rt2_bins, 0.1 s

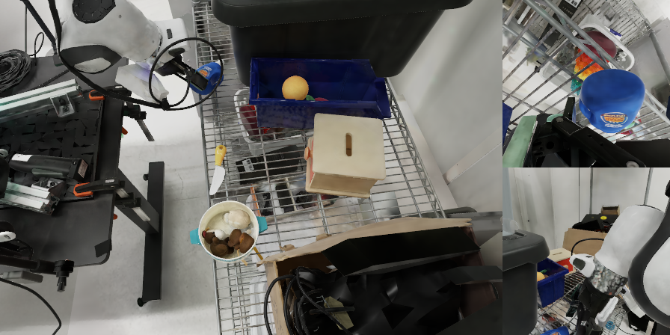R 520 174 58, 32 32 -89, -77 64 -5, 88. Camera 640 -427 713, 2 45 -89, 100 -7 -1

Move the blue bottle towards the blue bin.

0 129 129 126 128 128 128 0
